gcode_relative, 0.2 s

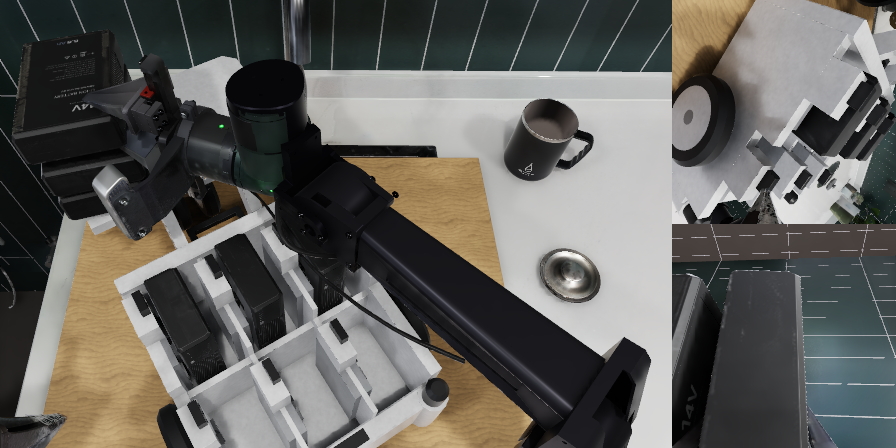R 373 161 339, 36 93 -9, 8 6 99, 40. L 116 194 242, 54 -45 -71, 74 -15 66, 0. Camera 7 -26 753, 51 -5 -86, -3 -100 4

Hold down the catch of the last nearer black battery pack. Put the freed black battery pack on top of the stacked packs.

T1 G91 G1 X2.6 Y2.8 Z-12.0 A-4.8 B3.1 C-0.1 S57.9
